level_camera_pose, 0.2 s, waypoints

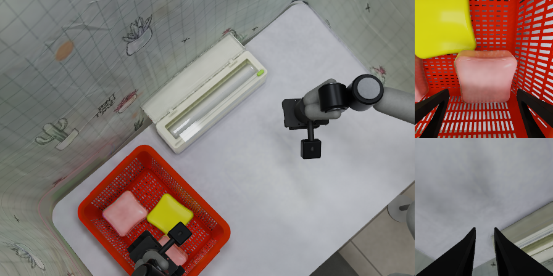R 219 1084 294, -8 100 2, -99 -8 -8, 24. L -115 1162 -38, 10 99 6, 70 -3 -71, 89. Camera 1245, 0 97 23, 100 0 0
R555771324492600502401492492024 L471790241510599506570497429089

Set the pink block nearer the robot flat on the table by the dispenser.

R555771324492600502401492492025 L472791240509600503570496429090
